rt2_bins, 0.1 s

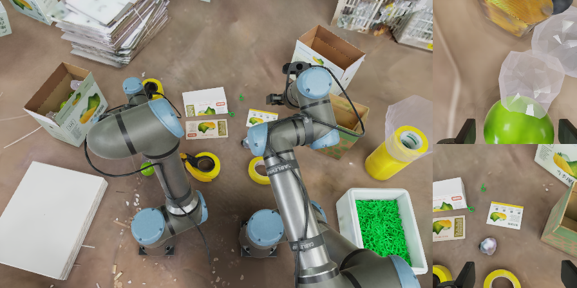R 371 -266 421, 46 -1 -89, 0 -100 1, 87. L 508 301 24, 0 0 -100, 4 -100 0, 80. Camera -231 -43 1269, 46 1 -89, 1 -100 -1

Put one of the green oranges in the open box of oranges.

0 128 128 128 128 128 128 0 128 128 127 128 128 128 22
